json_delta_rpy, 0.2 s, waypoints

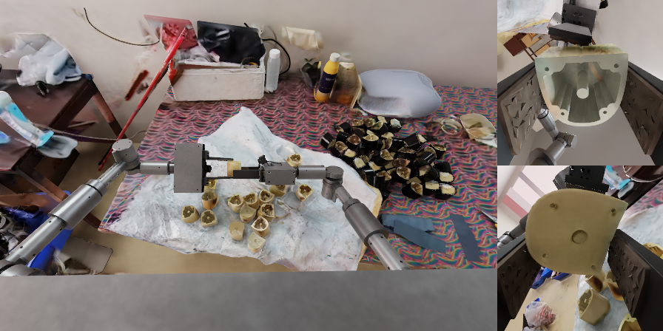R 492 20 160, 1 100 0, 70 -1 -71, 46. L 503 47 167, -3 -100 1, 84 -2 54, 46. Base. Camera 87 -3 758, 59 -1 -81, -2 -100 0

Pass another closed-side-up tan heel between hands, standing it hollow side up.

{"right": {"position": {"x": -1.0, "y": 0.3, "z": 0.2}, "rotation": {"roll": 0.0, "pitch": 0.0, "yaw": 0.1}, "grip": 1.00}, "left": {"position": {"x": 1.2, "y": -0.2, "z": 0.6}, "rotation": {"roll": 0.1, "pitch": -0.1, "yaw": 0.1}, "grip": 0.01}}
